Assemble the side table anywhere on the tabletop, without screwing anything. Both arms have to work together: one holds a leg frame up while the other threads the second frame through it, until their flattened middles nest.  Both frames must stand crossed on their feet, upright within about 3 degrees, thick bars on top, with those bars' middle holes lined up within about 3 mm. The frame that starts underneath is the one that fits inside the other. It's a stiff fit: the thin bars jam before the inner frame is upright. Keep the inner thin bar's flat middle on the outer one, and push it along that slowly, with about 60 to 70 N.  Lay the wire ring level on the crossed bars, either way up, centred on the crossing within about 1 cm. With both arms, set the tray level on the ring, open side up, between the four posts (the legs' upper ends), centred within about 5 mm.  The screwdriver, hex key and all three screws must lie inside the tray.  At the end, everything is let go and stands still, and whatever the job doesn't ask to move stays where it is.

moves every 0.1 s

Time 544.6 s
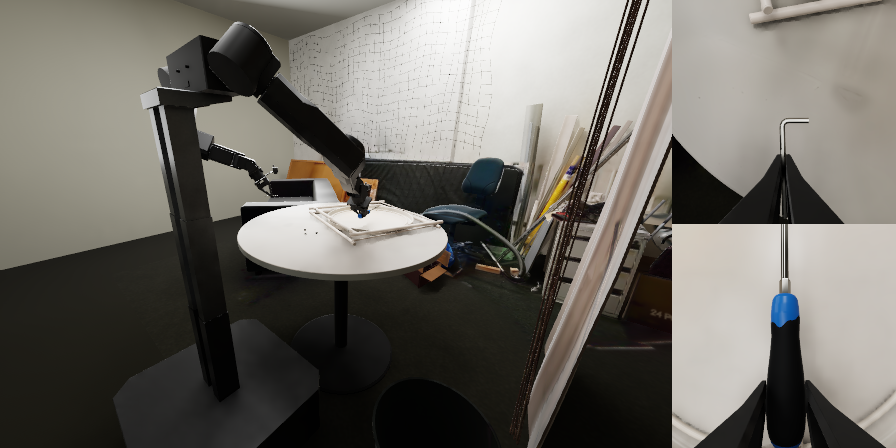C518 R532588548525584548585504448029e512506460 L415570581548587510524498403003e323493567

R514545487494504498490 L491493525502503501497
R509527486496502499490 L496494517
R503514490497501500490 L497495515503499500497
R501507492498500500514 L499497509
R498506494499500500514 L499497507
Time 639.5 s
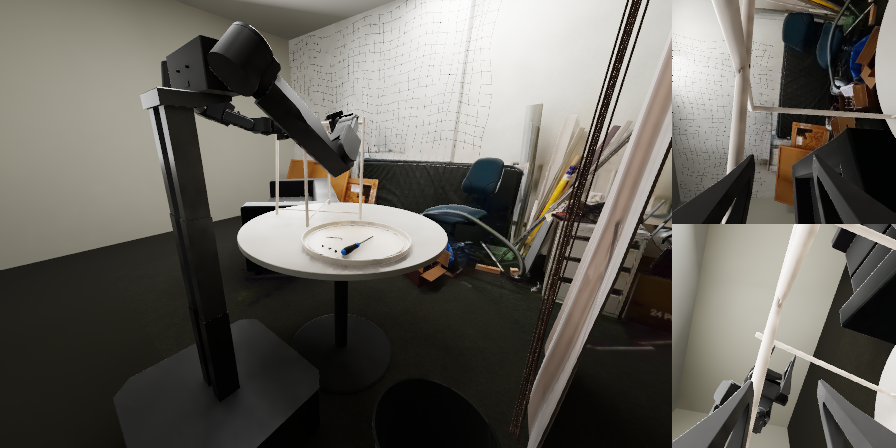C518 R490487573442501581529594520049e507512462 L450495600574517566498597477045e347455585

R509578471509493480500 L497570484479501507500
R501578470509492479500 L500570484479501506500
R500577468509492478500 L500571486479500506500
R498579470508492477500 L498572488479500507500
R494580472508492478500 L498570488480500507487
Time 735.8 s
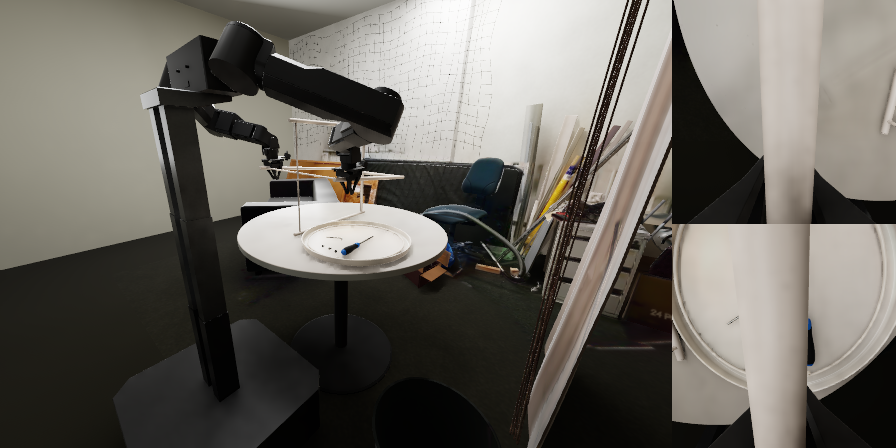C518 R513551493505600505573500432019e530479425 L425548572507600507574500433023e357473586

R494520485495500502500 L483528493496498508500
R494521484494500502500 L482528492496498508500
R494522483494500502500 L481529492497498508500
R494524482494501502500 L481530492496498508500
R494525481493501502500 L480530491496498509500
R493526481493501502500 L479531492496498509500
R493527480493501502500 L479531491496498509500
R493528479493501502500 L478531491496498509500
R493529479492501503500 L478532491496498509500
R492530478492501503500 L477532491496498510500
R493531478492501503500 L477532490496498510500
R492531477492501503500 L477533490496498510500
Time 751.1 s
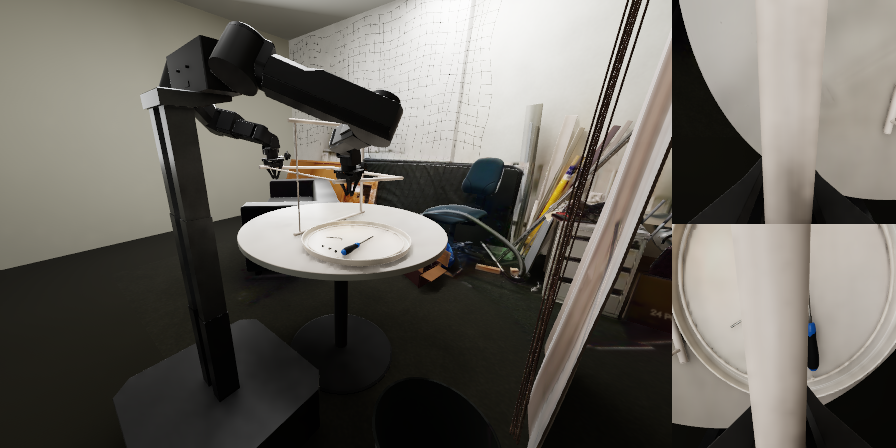C518 R513552494504600507574502432020e530481425 L424548573505600507575502434023e358472586

R494511484493500501500 L482539491496498506500
R494512484493499501500 L482538491496498506500
R494518484494499501500 L482531491496499507500
R494524484494500501500 L482526491496499508500
R493529484495500502500 L482521491497499508500
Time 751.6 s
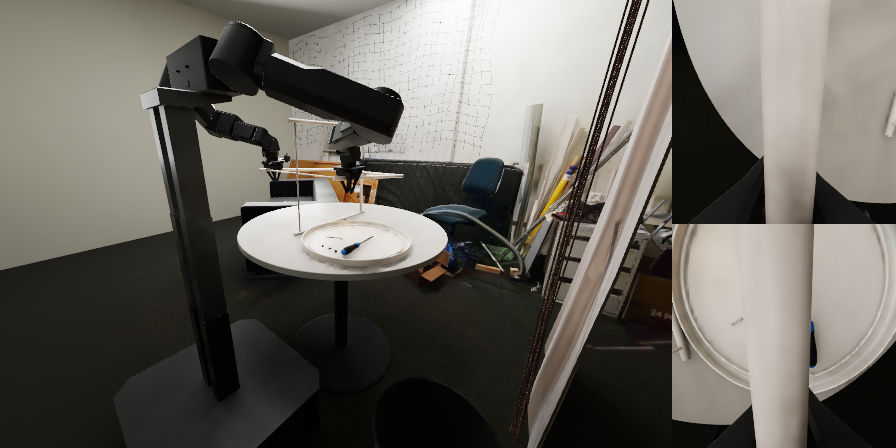C518 R513550494505600507574501433020e530480425 L424550573505600507575501434023e357474585

R493533483495500502500 L483517491498499508500
R493536483495501503500 L484514492498500508500
R493537482494502504500 L484512491498500508500
R493537482494502504500 L485513491499500508500
R493535482494502503500 L485514491499501507500
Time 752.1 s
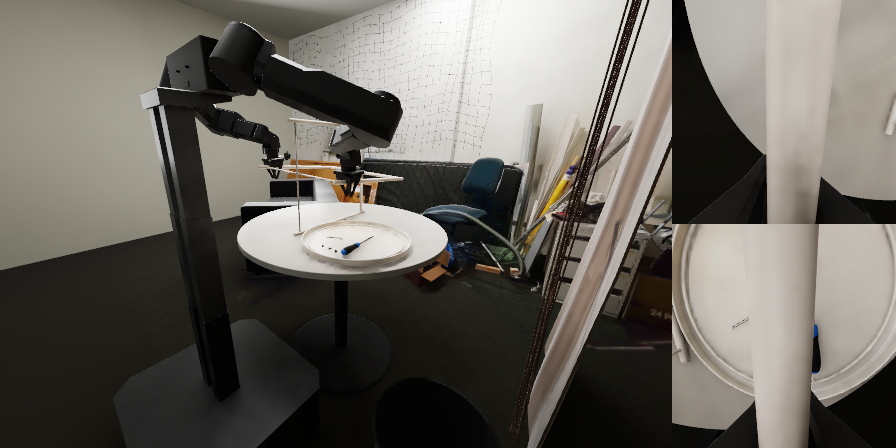C518 R513553494504600509575503434020e529482424 L424547573502600508576503435023e359472586

R493529482493502503500 L484520490497501507500
R493524482493501502500 L484525490497500506500
R494520483493501502500 L483530491497500506500
R494516483492501501500 L483533491496500505500
R494512483492501500500 L482537491495499505500
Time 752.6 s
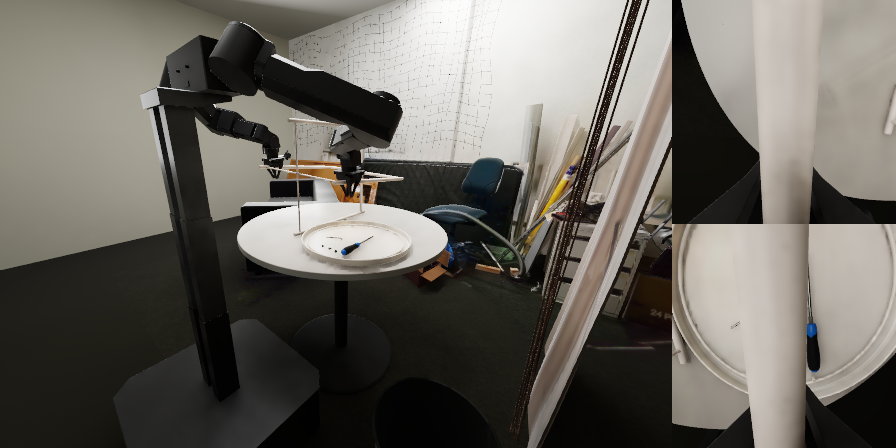C518 R513553494504600508574503432020e529482424 L424547573504600508575503433023e359472586

R494511484493499500500 L481539491495498506500
R493512484493499501500 L481538491495498507500
R494512484493499501500 L481538491495498507500
R494518484494500501500 L482532491496498507500
R494523484494500501500 L482526491497498507500
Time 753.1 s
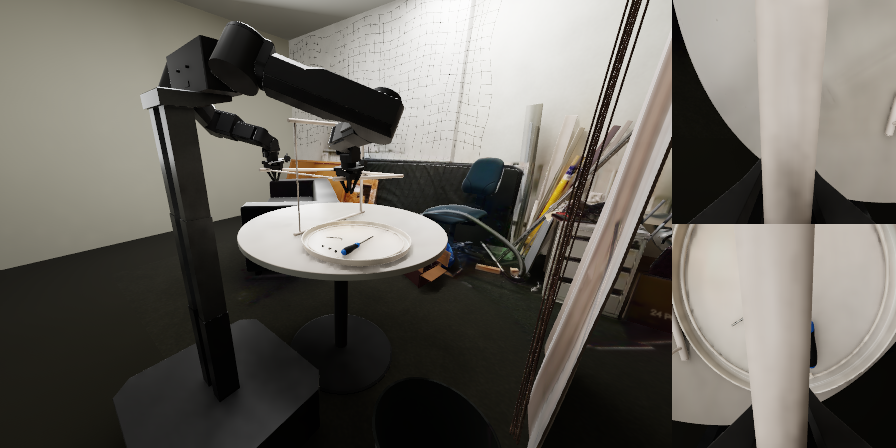C518 R513550494505600507574501433020e530480425 L424550573505600507575501434023e357474585

R493528483495500502500 L482521491497499508500
R493532483495500503500 L483517491498499508500
R493536483495501503500 L484513492498500508500
R493537482494502504500 L484512491498500508500
R493537482494502504500 L485513491499500507500
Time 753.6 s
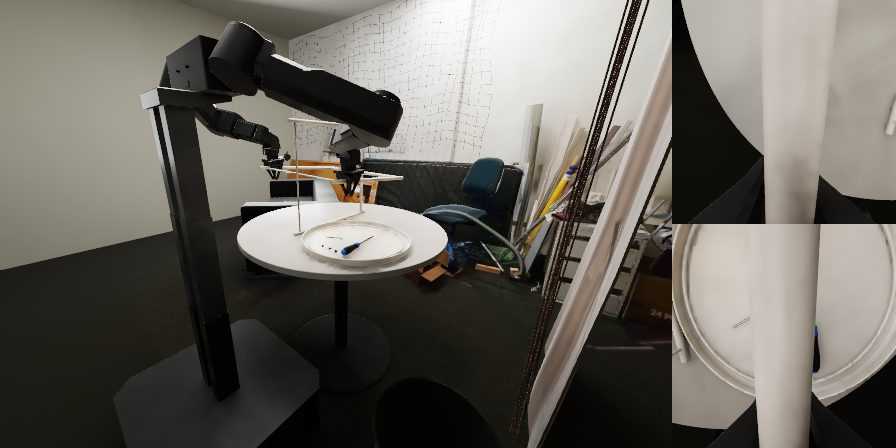C518 R513553495504600509575503434020e529481424 L424548573502600507576503435023e359472586

R493535482494502503500 L485514491499500507500
R493530482493502502500 L484520490498501507500
R493525482493502502500 L484525491497501506500
R493520483492501502500 L483530491496500505500
R493516483492501501500 L482533491496500505500
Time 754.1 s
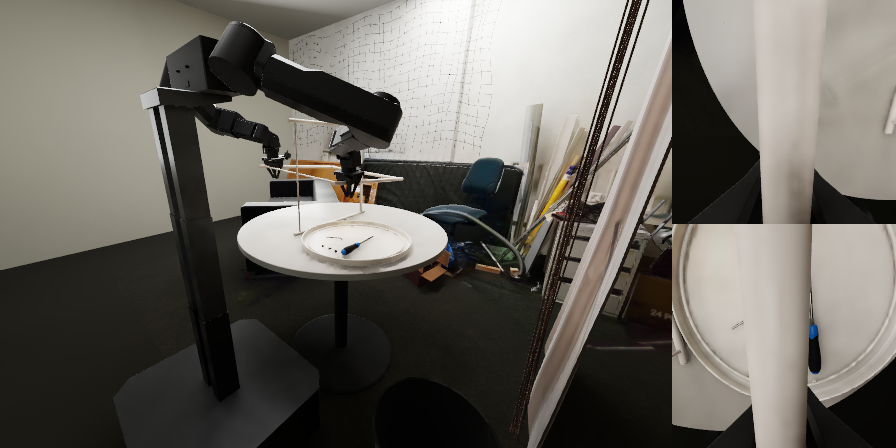C518 R513554494504600509574503433020e529482424 L424547573503600508575503434023e359472586

R494513483492500500500 L481537491496499506500
R494511483493499500500 L482539490495498506500
R494511483493499500500 L481539490495498506500
R494512483493499501500 L481538490495498506500
R493519483493500502500 L482531490496499507500
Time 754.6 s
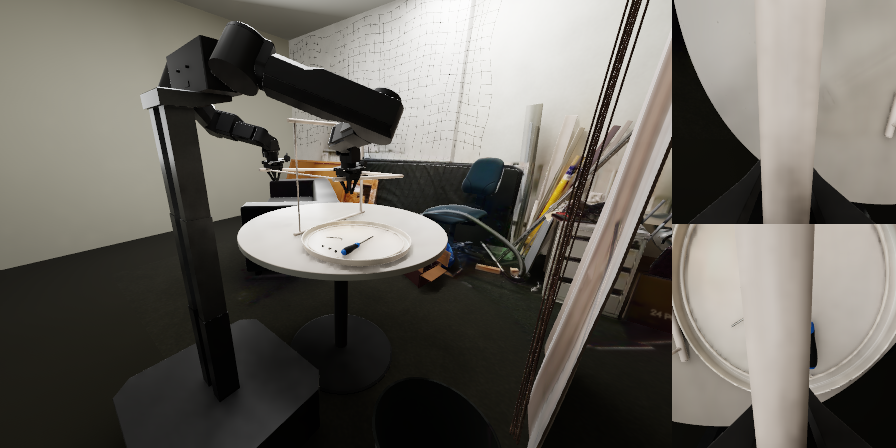C518 R513550494505600507574501433020e530480425 L424550573506600507575500434023e357474585

R493524483494500502500 L482526490496499508500
R493529483495500502500 L482521490497499509500
R494533482495501503500 L483517491498499509500
R493536482495501503500 L484514492498500508500
R492537482494502504500 L483512491498500508500
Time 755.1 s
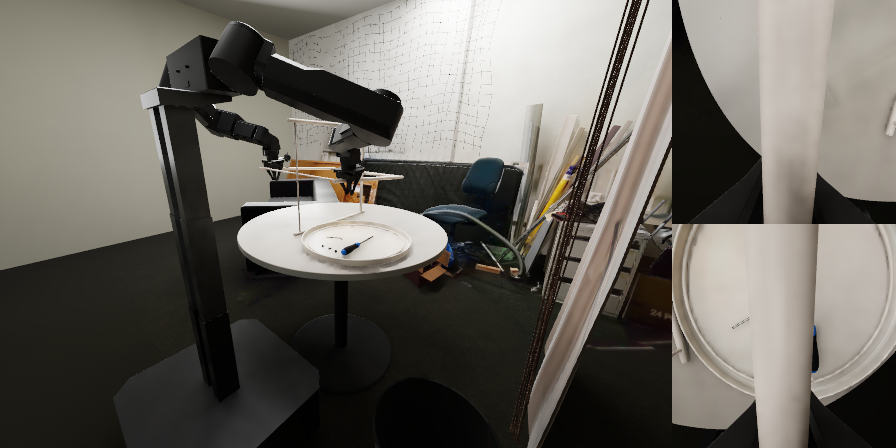C518 R513552495505599509575502434020e530481424 L424549573503600507576503435023e359473586

R492537482494502504500 L484513492499500507500
R492536482493502504500 L484514492499501507500
R492528483493501503500 L484519491498501506500
R493523484493501502500 L485523492497500506500
R493520485494501502500 L485524492497500505500
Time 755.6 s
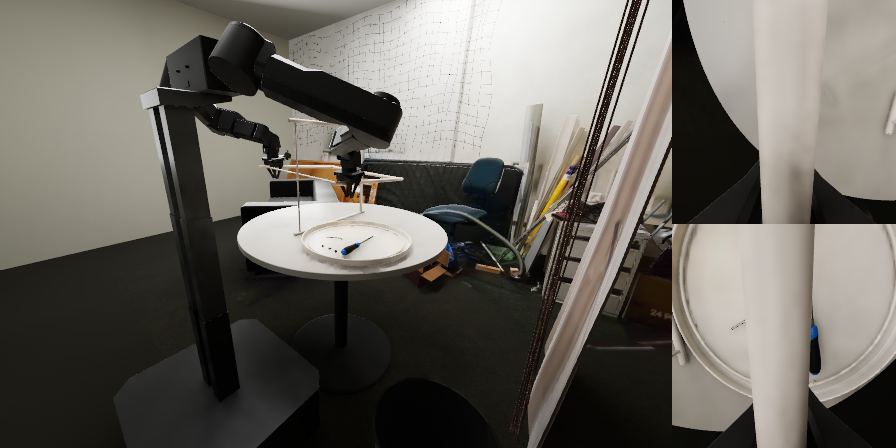C518 R513554494504599509574503433020e529482424 L424547573502600508575504434023e359471586

R493517486494501501500 L485525493497499505500
R493515487494500501500 L486525493497499505500
R493512489495499501500 L486526493497499504500
R494510489495499501500 L487526493497499504500
R494511489495499501500 L486525493496499505500
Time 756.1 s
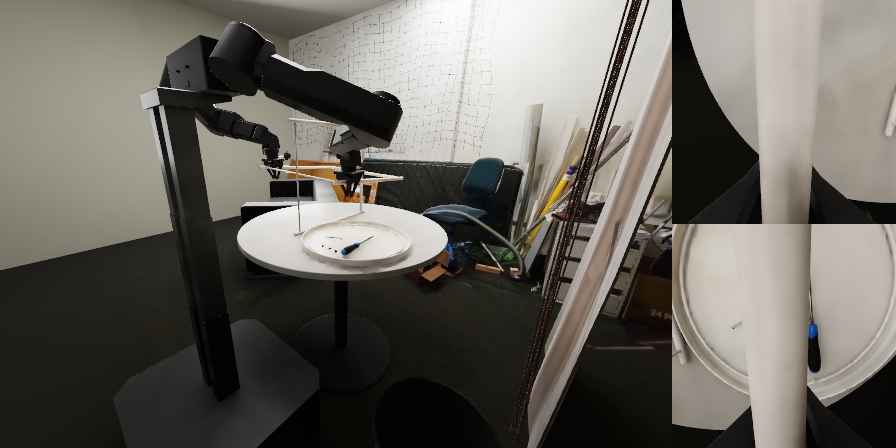C518 R513553494504600508574503433020e529482424 L424547573504600509575502434023e358472586

R495513489495499501500 L487523493496499506500
R495514489496500501500 L487523493497499506500
R495514489496500501500 L487522493497499505500
R495514488496500501500 L487522493497499505500
R495514488496500501500 L487522493497499506500
R495514488495500501500 L487522493497499506500
R495514489495500501500 L487522493497499505500
R494514486494500501500 L484529492496498506500
R494515483493500500500 L481536491496498507500
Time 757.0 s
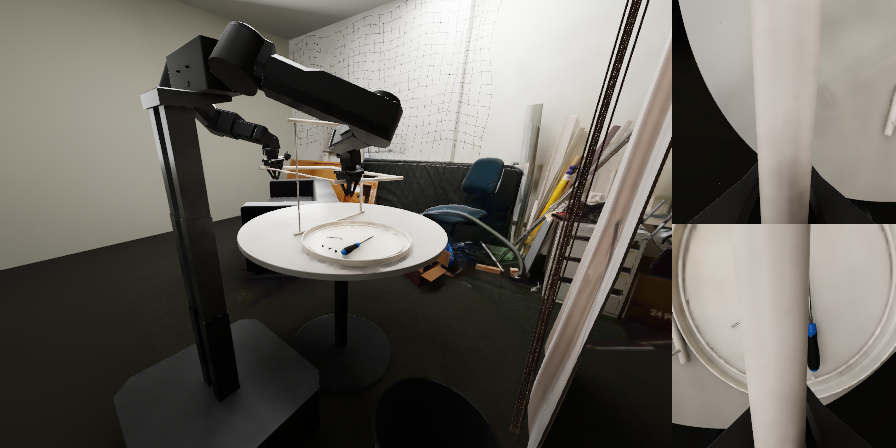C518 R513553494504600507574502432020e529481425 L424548573505600508575502434023e358473586

R494513483493500500500 L481538491495498506500
R493512483493499501500 L481539491495498506500
R493518483493499501500 L481533491496498507500
R493524483494500502500 L481527491497499508500
R494529482494500502500 L482521491497499509500
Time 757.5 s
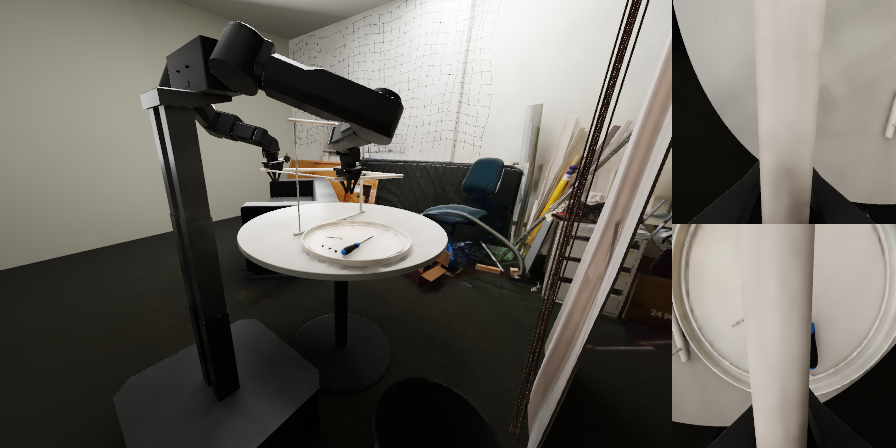C518 R513550495505600507574501433020e530480425 L424551573505600507575501434023e357474585

R494533482495501503500 L482518491498499509500
R493537481494501503500 L484514492498500508500
R492538481494502504500 L484512491498500508500
R492538481494502504500 L484513492499500508500
R492536482494502504500 L484514492499500507500
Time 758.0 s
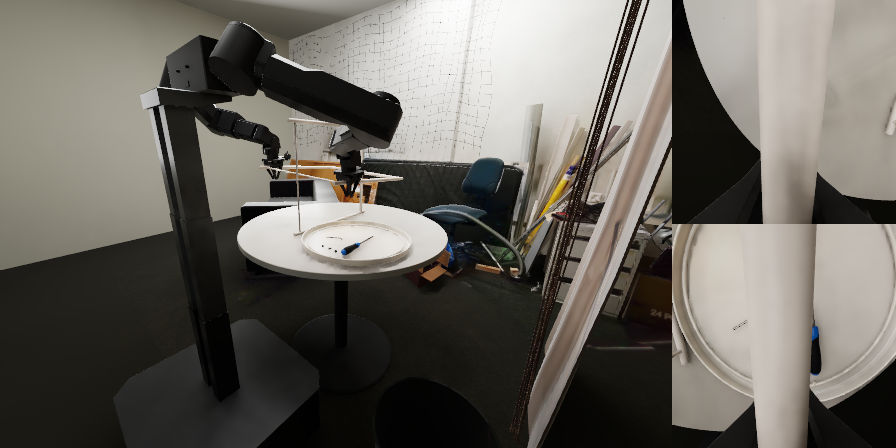C518 R513554495504599510575504434020e529482424 L424547573502600508576504435023e359472586

R493530481493502503500 L484520491498501506500
R493526481492501502500 L483525491497500506500
R493521481492501501500 L483530491496500505500
R494517481491501501500 L483533491496500505500
R494514482491500501500 L481537491496499506500
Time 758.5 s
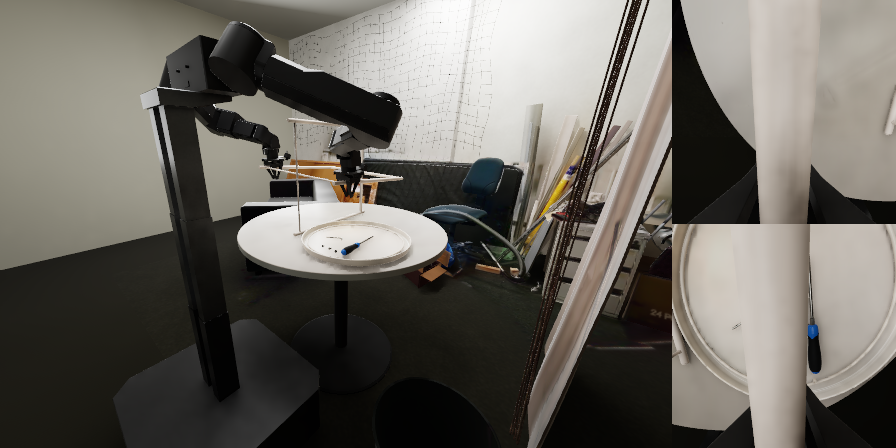C518 R513553495504600508574503433020e529482425 L424548573504600508575502434023e358472586

R495512482492500500500 L481539491495498506500
R494512482493500500500 L481539491495498506500
R493513482493500500500 L481537491495498506500
R493519482493499501500 L481531491496498507500
R492525483494499502500 L481526491497498508500
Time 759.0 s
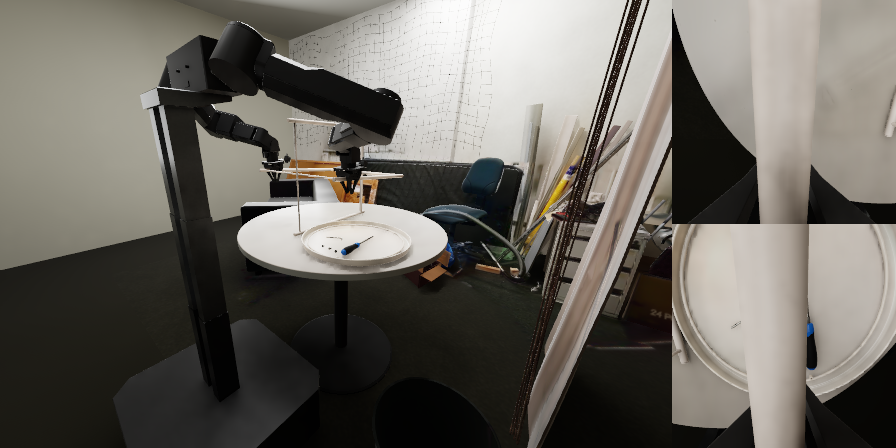C518 R513550495506600507574501433020e530480425 L424551573506600507575500434023e357474585

R493530482494500503500 L482521491498499509500
R493534481494501503500 L482517491498499509500
R492537481494501504500 L483514492498500508500
R492538481494502504500 L484512491498500508500
R492537481494502504500 L484513491499500507500
